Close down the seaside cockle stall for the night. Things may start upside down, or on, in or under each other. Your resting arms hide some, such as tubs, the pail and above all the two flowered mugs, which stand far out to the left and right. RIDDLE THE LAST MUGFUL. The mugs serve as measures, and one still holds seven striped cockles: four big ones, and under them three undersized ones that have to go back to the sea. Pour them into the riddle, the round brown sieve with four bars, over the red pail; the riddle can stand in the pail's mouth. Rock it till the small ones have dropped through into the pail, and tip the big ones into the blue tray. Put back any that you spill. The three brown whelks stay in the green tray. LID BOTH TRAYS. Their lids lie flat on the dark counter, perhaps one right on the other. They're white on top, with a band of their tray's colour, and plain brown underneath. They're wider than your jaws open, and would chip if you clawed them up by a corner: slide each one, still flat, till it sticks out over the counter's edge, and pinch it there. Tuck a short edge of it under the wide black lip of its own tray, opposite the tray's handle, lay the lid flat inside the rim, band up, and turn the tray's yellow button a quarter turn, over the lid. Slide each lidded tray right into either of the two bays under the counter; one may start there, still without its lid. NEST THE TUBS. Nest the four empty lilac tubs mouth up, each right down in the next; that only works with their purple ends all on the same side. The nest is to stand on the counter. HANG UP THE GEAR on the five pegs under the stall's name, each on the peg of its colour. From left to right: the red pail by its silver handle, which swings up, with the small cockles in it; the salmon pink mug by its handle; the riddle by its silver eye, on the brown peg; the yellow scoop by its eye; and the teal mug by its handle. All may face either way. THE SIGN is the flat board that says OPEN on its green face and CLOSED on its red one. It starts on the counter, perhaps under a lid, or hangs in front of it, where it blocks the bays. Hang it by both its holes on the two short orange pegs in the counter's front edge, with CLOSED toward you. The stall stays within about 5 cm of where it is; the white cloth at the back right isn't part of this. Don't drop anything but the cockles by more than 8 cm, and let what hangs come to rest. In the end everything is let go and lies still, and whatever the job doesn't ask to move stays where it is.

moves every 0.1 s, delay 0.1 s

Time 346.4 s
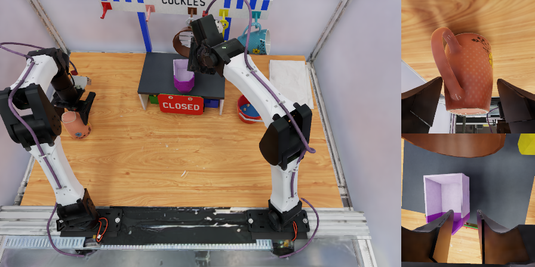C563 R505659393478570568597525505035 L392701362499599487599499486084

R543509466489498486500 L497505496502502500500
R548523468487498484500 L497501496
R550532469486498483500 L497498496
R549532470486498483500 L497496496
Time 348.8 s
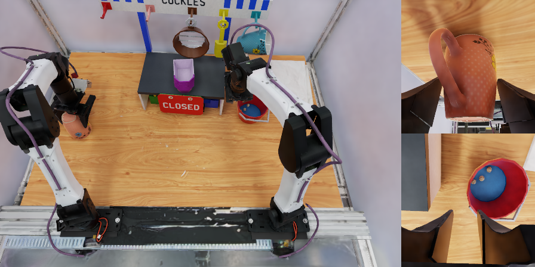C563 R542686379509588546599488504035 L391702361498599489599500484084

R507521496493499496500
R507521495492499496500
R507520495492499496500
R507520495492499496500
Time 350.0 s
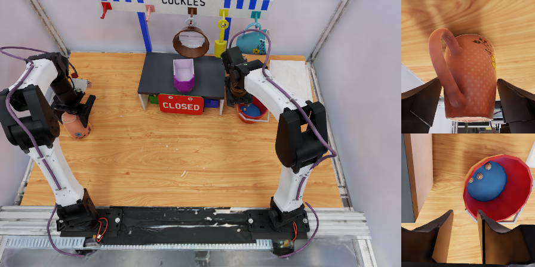C563 R544692378513591540599484505035 L391702361498599489599500484084

R499499501
R499499501
R499499501
R499499501
R499499501
R499499501
R499499501
R499499501
R499499501
R499499501
R499499501
R497501508506497502486 L500500500500500500473
R496502516512494503486 L500500500500500500473
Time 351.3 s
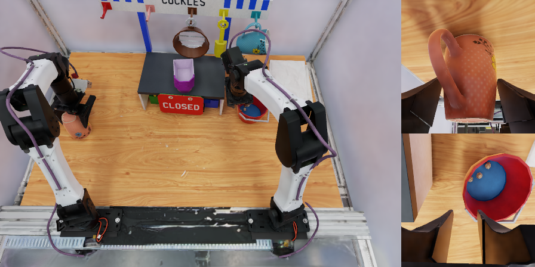C563 R545692378513591540599484505034 L391703361498599489599500484081

R498508514512492503489 L500500500500500500480
R500507511512491503500 L500500500500500500483
R500502512511493504500 L500500500500500500483
R500501514509494504500 L500500500500500500483
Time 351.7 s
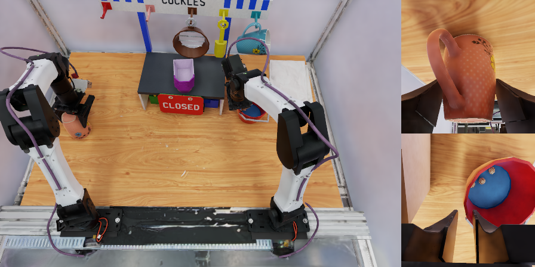C563 R545698378511589544598483509022 L391703361499599489599500484076

R499501515507496504500
R498503513505496503500
R498503509503497503500 L500494499
R498504505502497502500 L500489498499500500490
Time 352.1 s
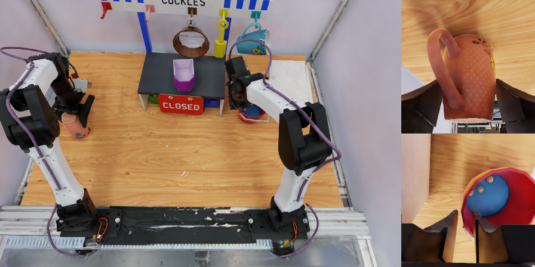C563 R546699381509587549598484509022 L391703361499599489599500484076

R498504503501497502500 L501486497
R498504502501497502500 L501484497
R498504502500497502500 L500483500
R498503502500497502500 L499482501
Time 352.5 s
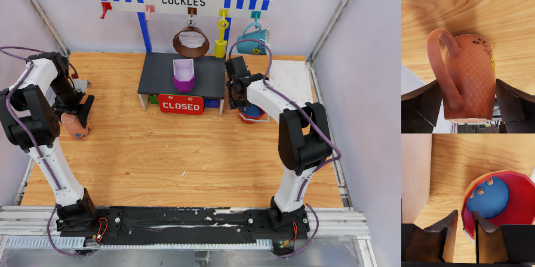C563 R546699382508586550598485510022 L392702360499599487599499484076

R498503502 L499480503
R499502501 L499481503
R499502500 L499483502
L500487500
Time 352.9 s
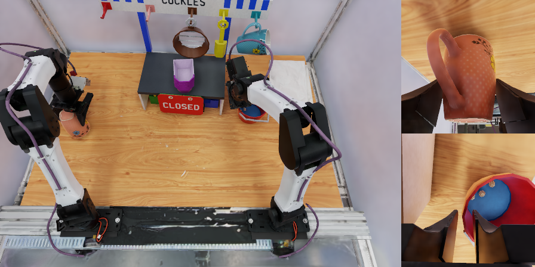C563 R545700382506586551598486512022 L392698361499599488599499484076

L500490499
L500492499
L500492500
L499492501
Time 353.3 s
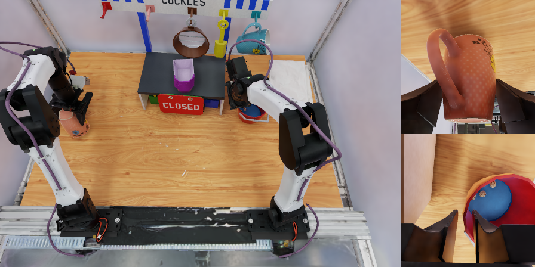C563 R545700382505586551598487512022 L392698361499599487599499484076

L499493501
L499494502
L500496500
L500497500
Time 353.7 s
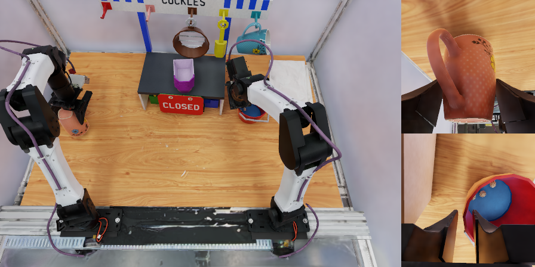C563 R545700382505586551598487512022 L392696361499599488599499484076

L500498500
L499498501
L499498501
R501501500500501499478 L506485504504502498490
R501500500500501499478 L512473506506504495490
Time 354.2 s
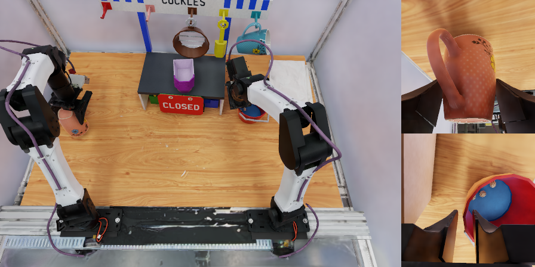C563 R545700382505586551598487512017 L392696361499599487599499484076

R501500500500501499487 L525466518517510490490
R500499500500500499495 L537463527527516485490
R500498500501500499495 L545462529533520483490
R500498500501500500495 L550465532536522482490
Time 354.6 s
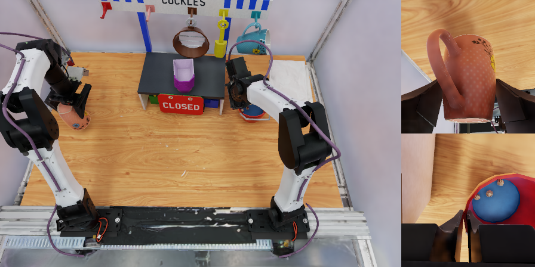C563 R545701382506586550598486512005 L396688365505600500597495478076

R501498500 L551469532535523482490
R500498500 L550473534535523481490
R503488495500500499495 L549473536535523481490
R505479490499500499495 L549470537537523481490
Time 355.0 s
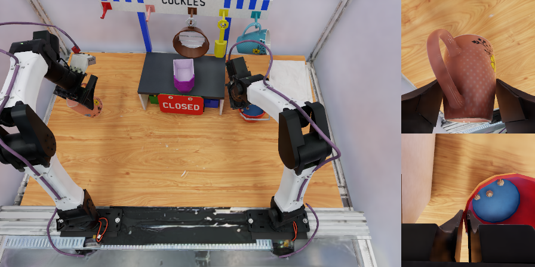C563 R545701382506586550598486512005 L409679370522594525591489459076

R499474476499497499495 L550465538539523481490
R493470462501493500495 L552462538541524481490
R486470450503490501495 L553458539542525481490
R481477441503488501495 L553455539543525481490
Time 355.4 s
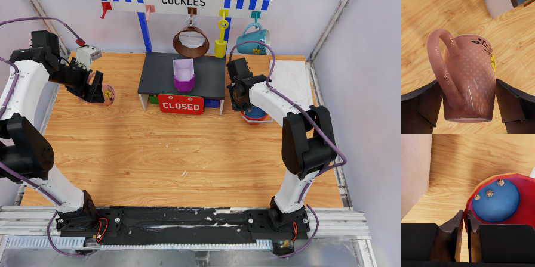C563 R546697376506587549598486514005 L420673375541580543581489442076

R472484440501486501495 L553453538543525481490
R467491441500485500495 L552450536544525481490
R457494449499483500495 L553447533545526481490
R450495456500483501495 L553443531547526481490
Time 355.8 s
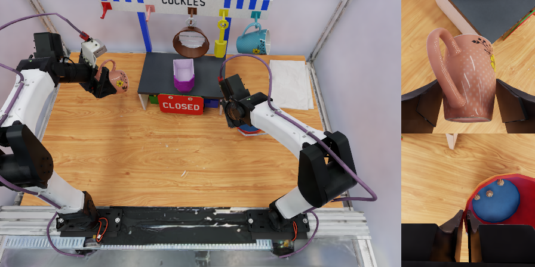C563 R537693358498586551595486529005 L432666383560559554569497427076

R443495467500483501495 L553439527547526481490
R440496474500483501495 L552436523548526481490
R438496479500483501495 L551434519548526481490
R434496485500483501495 L550436515547526482490
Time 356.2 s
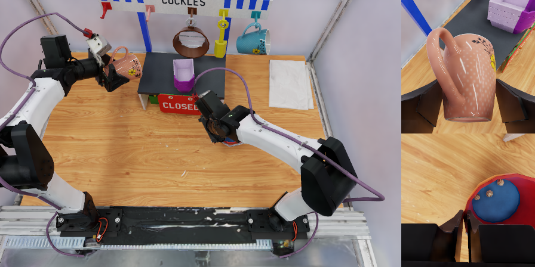C563 R520693346487586548586486548005 L445658391577530557556512418076

R432495487500483501495 L549449517541524483490
R432494487500482501495 L549465521536523484490
R431493487500482502495 L543484527525518488490
R431493486500481502495 L535494531516512492490
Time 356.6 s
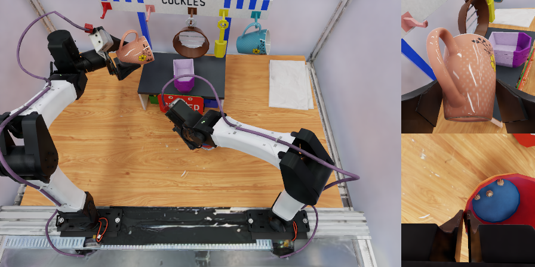C563 R499694341478587545576486563005 L456648397588503547545527415075

R437498487501483502495 L526487529514508496490
R442504488501484503495 L518476524514504498490
R464513490499489502495 L511471514515503499490
R479517495499493501495 L507477508513502499490
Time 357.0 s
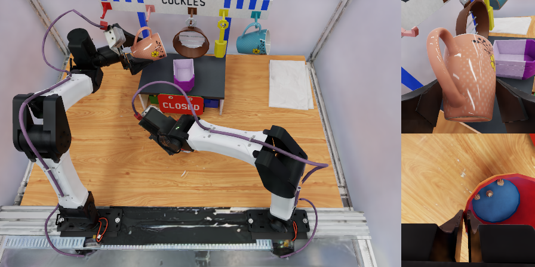C563 R482696336472586542566485574005 L464651406591498540539528412075

R488509499499496502495 L504488503510502499490
R490503500500496503495 L504493502509502499490
R492500499500497503495 L504492501509502499490
R493501499500497503495 L504491501510501500490
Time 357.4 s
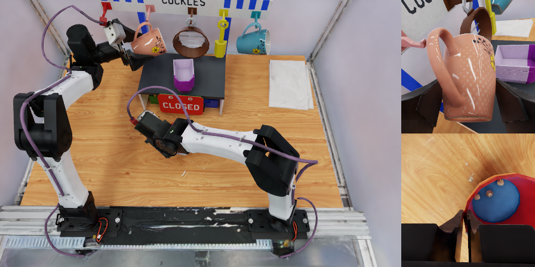C563 R480699336471587541564485575005 L465649407592497540539529413075

R494501498499497502495 L503489501510501500490
R495501498499497502495 L502489501509501500490
R495500498499497502495 L501491501507500500490
R496500499 L501493501506500500490
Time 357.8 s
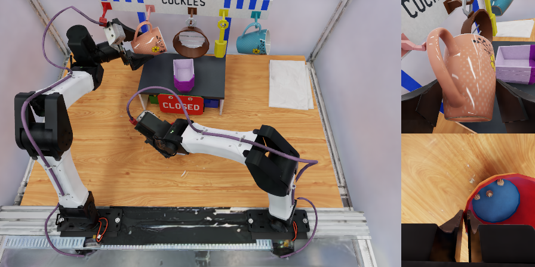C563 R479699336470586541563486576005 L465648407592495539538533414075

R498500499 L500494500504500500490
L500496500
hold
hold
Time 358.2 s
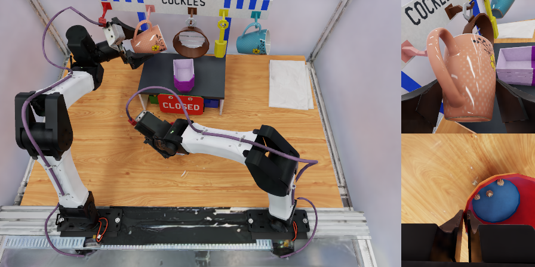C563 R478699335468586539562487578005 L465646407592493538538536415075

hold
hold
R500500500498501501495 L500502505498499501490
R500501500496501502495 L500504510497499502490
R500501500495500503495 L501504515497499503490
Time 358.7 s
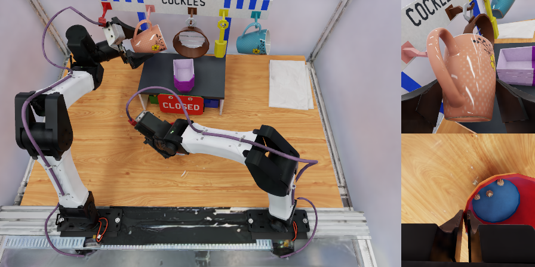C563 R478699335468586539562488578005 L465645408592493538538537415075

R500502500494500504495 L501506517497499504490
R501502501494501504495 L501508516496499503490
R501502502494501504495 L500509515496499503490
R499500501496501504495 L500509511496499502490
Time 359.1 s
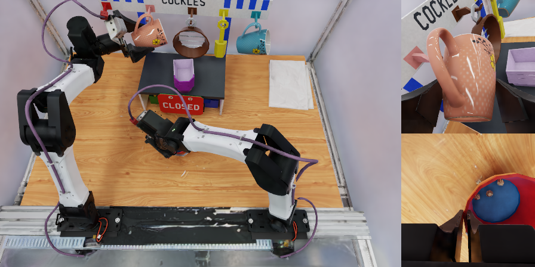C563 R478700335465587534561493579005 L466644413592495538537540416075

R499499501496501504495 L500509510496499501490
R499500501497501503495 L500509509497499500490
R500499501497502503495 L500507509497499500490
R500499502497502503495 L500507510497499500490
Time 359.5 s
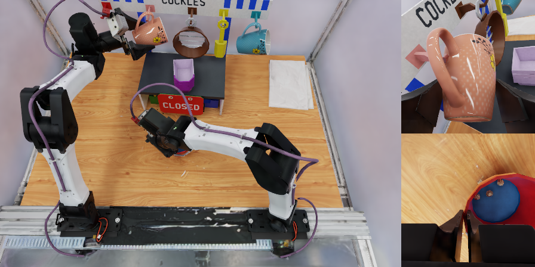C563 R478700335464588532561497579005 L466645416592496538537539416075

R500499502498502502495 L500505510
R500499502498502502495 L500504510
L500505507497499500490
L500506504497499500490
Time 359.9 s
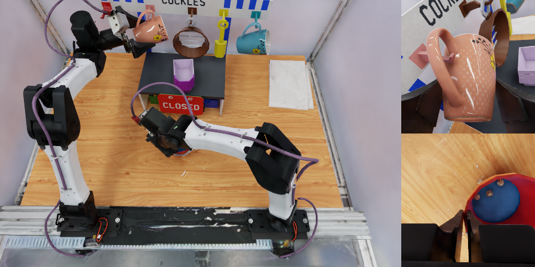C563 R478700335463588531561498579005 L466645418592496538537540416075

L500506502497499500490
L500505502497499500490
L499505502497499500490
L499505502497499500490
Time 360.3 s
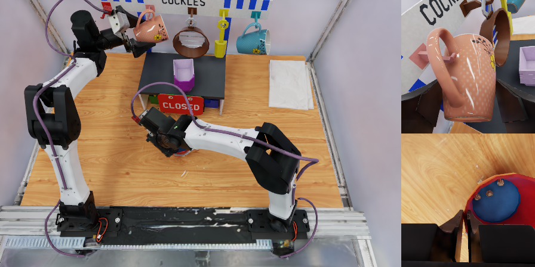C563 R478700335463588531561498579005 L466645419592496538537540416075

L499505502497499500490
L499504501
L499502501
hold
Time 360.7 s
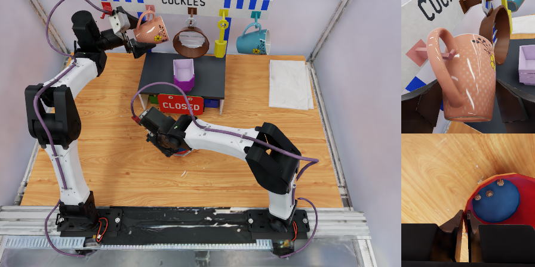C563 R478700335463588531561498579005 L466647419592497539537538415075

hold
hold
hold
hold
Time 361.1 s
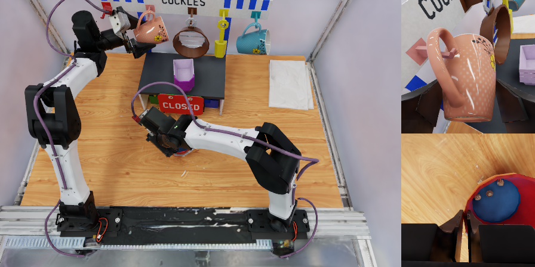C563 R478700335463588530562499579005 L466647419592497539537537415075

hold
R500499501500501501525 L498499500501500498490
R500499501500501501525 L497500499503500496490
R500500501500501501522 L496503499502501494490
L497509498501501494490
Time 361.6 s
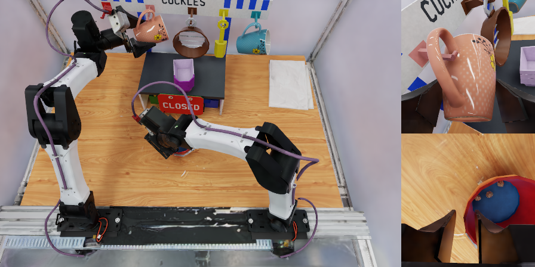C563 R478700335462587530562499579028 L466645419592495539538539416075

R507489494499500499500 L497518498498501494490
R512477489498500497500 L496522498497501494490
R518461491501501500500 L496517498497501496490
R521445494504501504500 L495511498498501497490
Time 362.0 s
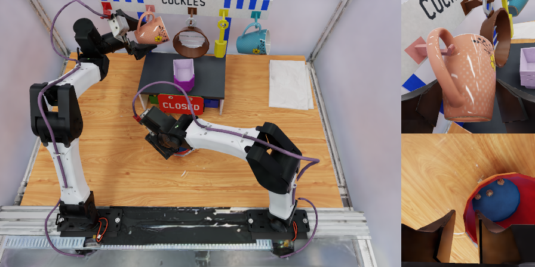C563 R479700334464588529562500578029 L466648420592490538539537416075

R535439499511503511500 L495506497
R551443502516505514500 L495504497
R570458499516506512500 L495507497
R570462501517505512500 L494508498
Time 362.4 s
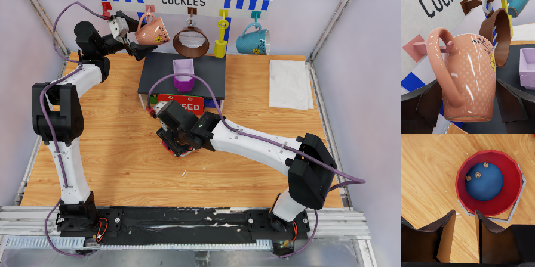C563 R491685332456582537565501576029 L466648419592488538539537416075

R566464502518504512500 L495508498
R565466501518503512500 L497505499
R561467497517500512500 L499503499
R558468494516498513500
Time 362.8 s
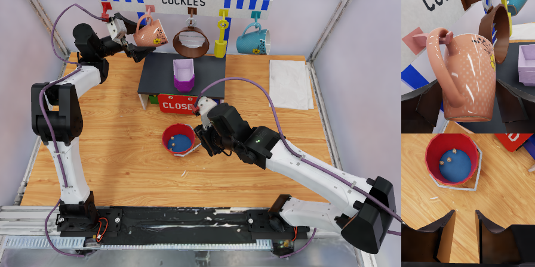C563 R515674332450568553572499569029 L465650419592489538540535415075

R553468491516495514500
R550470488515492514500
R548470486515490514500
R545471485515488514500
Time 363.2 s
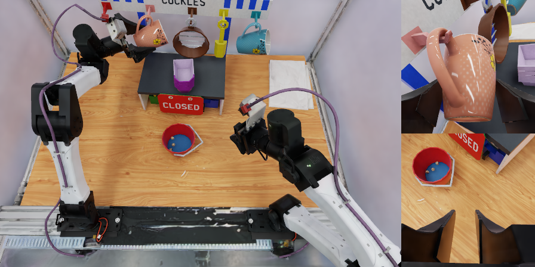C563 R536662333444546569577500563029 L465650419592489538539535415075

R548473488514492512500
R549477492514495511500
R542482494510498508500
R534483496508499506500
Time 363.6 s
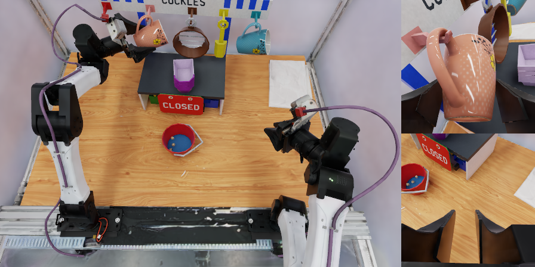C563 R561654335451528582586499551029 L465650419592489538539535415075

R511487497505494504500
R497488496504492502500
R488491496503491501500
R489492496502492501500
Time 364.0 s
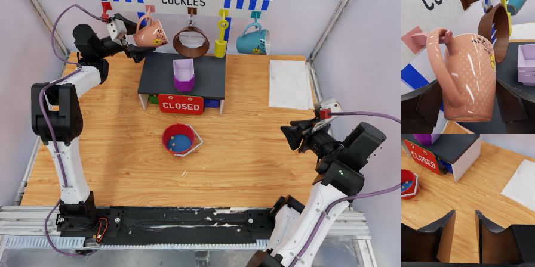C563 R569652335453523585587500549029 L465650419592489538539535415075

R491492496502494501500
R492493497501495501500
R494494498501496501500
R496497499
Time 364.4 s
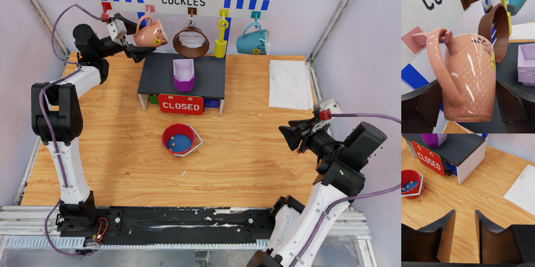C563 R567650334449521583585499552029 L465650419592489538539535415075

R498500499
hold
hold
hold
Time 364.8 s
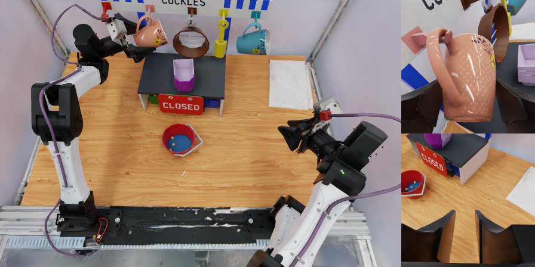C563 R566650334447521582584500554029 L465650419592489538539535415075

hold
hold
L500500500500500500514
L500501500500500500510
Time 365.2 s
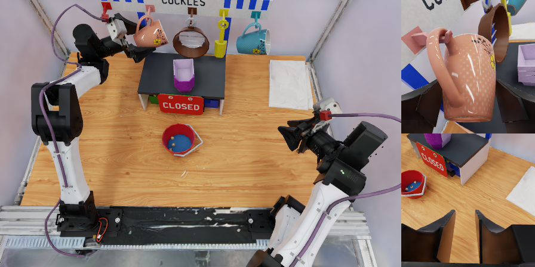C563 R566650334447521582584500554029 L465650419592489538539535415075

L500501500500500500509
hold
L500502501
L500503501
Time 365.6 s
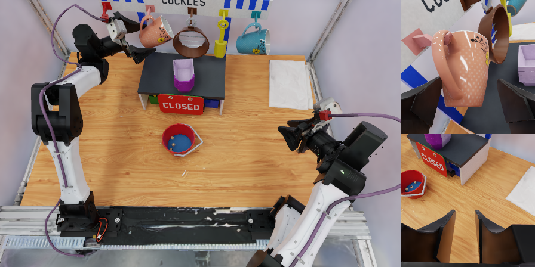C563 R566650334447521582584500554029 L465650419592488538539536415084

L492502496
L485502491500502500500
L478503488
L471500486
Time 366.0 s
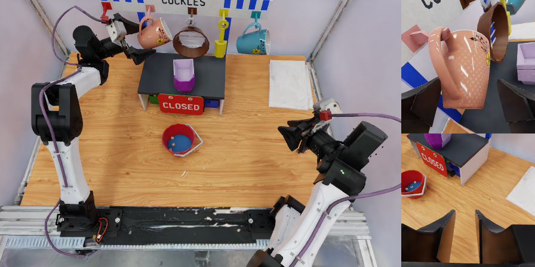C563 R566650334447521582584500554029 L464652418592488538539535415084

L469496484
L470493482502502501500
L470495480501502501500
L469496478500501502500
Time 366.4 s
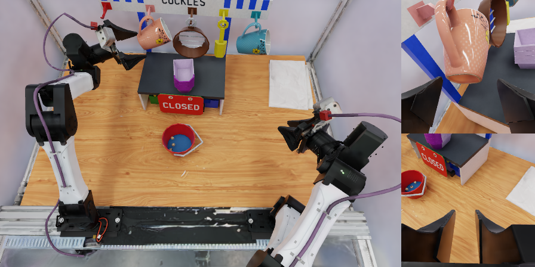C563 R566650334447521582584500554029 L455656416592489538540533415084

L474508470492497506460
L481520463485494509460
L505527448478492518460
L524531439475490526468
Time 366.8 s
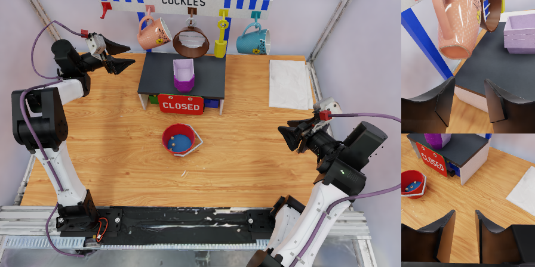C563 R566650334447521582584500554029 L447660408590497543542526413044

L535533437474488529472
L543540432472487532485
L542545429470487532500
L532542435471485532500
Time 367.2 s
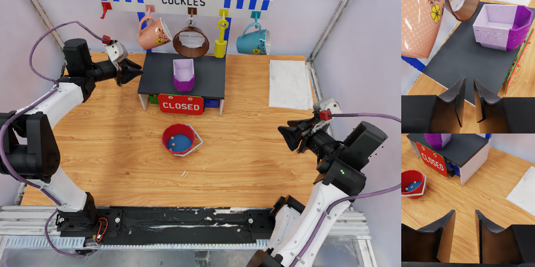C563 R566650334447521582584500554029 L461663391584525549545520413014

L526543438471484531500
L523542438471483530500
L525535437472483529500
L527526438474483527500
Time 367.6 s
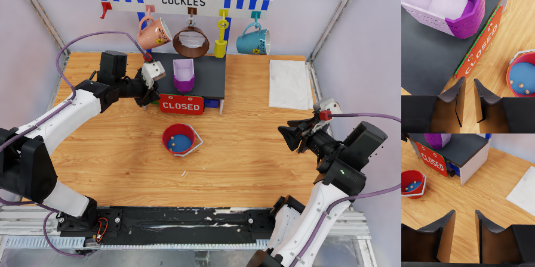C563 R566650334447521582584500554029 L475675372567560544548511413014

L528517441476482526500
L529519442475482526500
L530526442473482527500
L531528441473483527500
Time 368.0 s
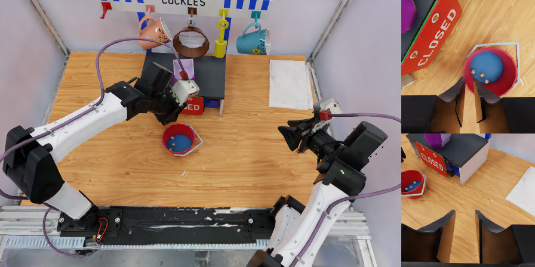C563 R567650334447521582584500554029 L490679353546582534553505415014

L533527451477485522500
L534526460482488517500
L523527477488491511500
L513527490493494506500
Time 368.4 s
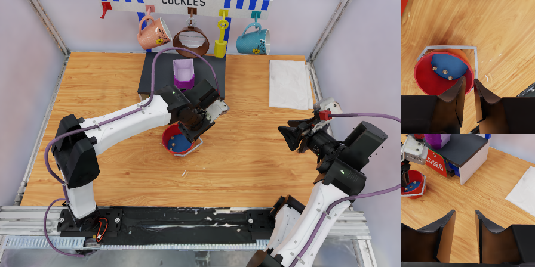C563 R567650334447521582584500554029 L505687339527594519558500419014

L502518499496496503500
L499507502499497501500
L499504502
L499504501
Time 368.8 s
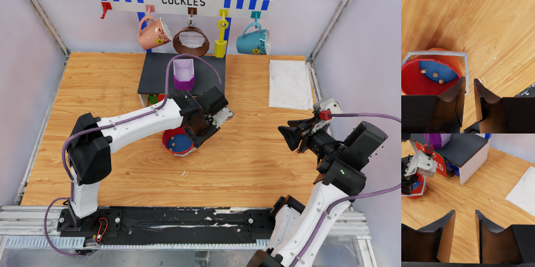C563 R567650334447521582584500554029 L507692337523596516560499420014

L499504501
L498504500
L498504500
L498504500
